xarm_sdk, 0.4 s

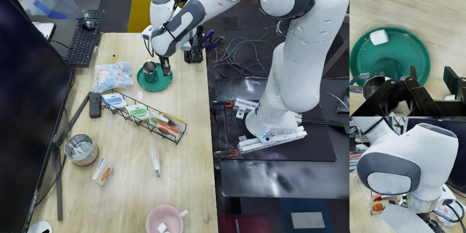R 437 -222 130, -1 4 -100, -28 96 4, 44. Camera 367 506 972, 2 -50 -87, -100 -3 0
arm.set_servo_cartesian([436.8, -222.0, 129.7, 177.7, 0.3, -163.8])
arm.set_gripper_position(421)

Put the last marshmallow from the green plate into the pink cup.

arm.set_servo_cartesian([441.0, -276.6, 97.5, 179.7, 0.2, -153.8])
